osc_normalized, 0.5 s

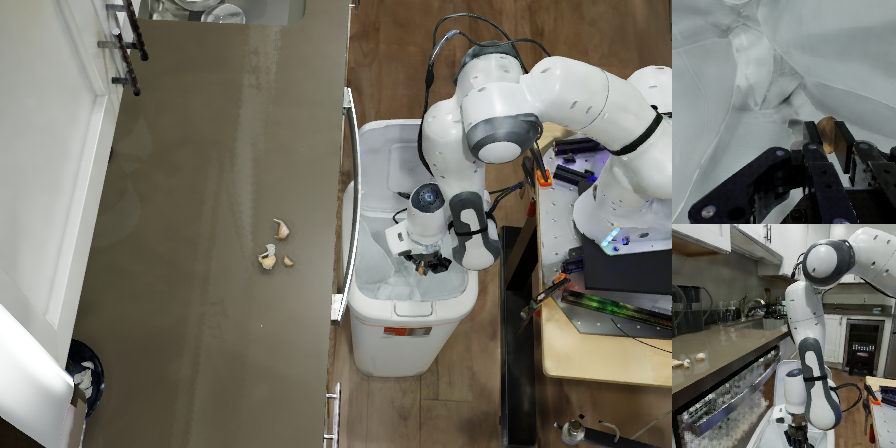R 364 39 -390, -7 0 -100, -91 42 6, 17. Camera 525 849 1403, 3 -45 -89, -100 -8 1

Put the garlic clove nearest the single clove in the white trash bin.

[-0.001, 0.000, 0.000, -0.008, 0.010, 0.000, -0.45]
